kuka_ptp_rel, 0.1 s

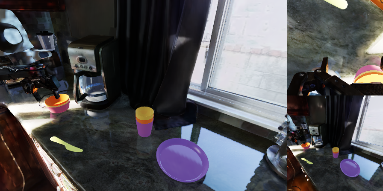R joints 17 -10 23 -138 -9 131 10, 388 290 144, 14 -11 -98, -58 80 -18, 88. Camera 209 -399 480, 68 56 -47, 64 -77 1

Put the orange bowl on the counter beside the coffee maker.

PTP_REL {A1 0.42, A2 1.64, A3 0.52, A4 1.63, A5 -0.93, A6 -0.41, A7 0.75}
